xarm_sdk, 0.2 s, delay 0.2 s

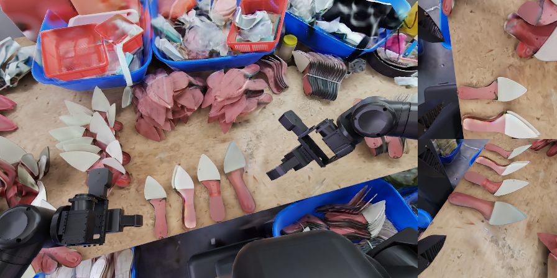R 307 -171 168, -2 45 -89, 41 -81 -42, 94. L 252 331 169, 0 0 -100, -12 -99 0, 94. Camera 159 80 856, 41 -9 -91, -22 -97 -1
right.set_servo_cartesian([307.4, -170.8, 168.1, -155.1, -9.4, 22.4])
right.set_gripper_position(846)
left.set_servo_cartesian([251.6, 331.1, 168.5, -179.8, 0.1, -6.7])
left.set_gripper_position(850)

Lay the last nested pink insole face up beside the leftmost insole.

right.set_servo_cartesian([307.3, -171.0, 167.9, -155.1, -9.5, 22.4])
right.set_gripper_position(849)
left.set_servo_cartesian([253.4, 332.1, 171.3, -179.9, -0.2, -6.7])
left.set_gripper_position(846)
